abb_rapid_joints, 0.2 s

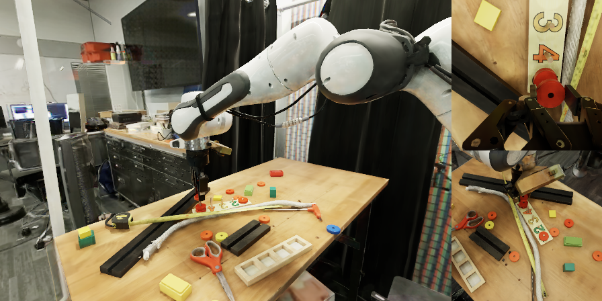R joints 7 40 -4 -77 4 116 -67, 729 54 72, -1 0 -100, -93 36 0, 36. Camera 130 478 406, 71 -66 -24, -69 -73 -4
MoveAbsJ [7.3,39.6,-4.4,-77.1,4.0,116.4,-66.9], vmax, fine, tool0;
g_MoveTo 35.7;

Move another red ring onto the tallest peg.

MoveAbsJ [7.2,39.9,-4.3,-77.0,4.2,116.6,-67.0], vmax, fine, tool0;
g_MoveTo 16.4;
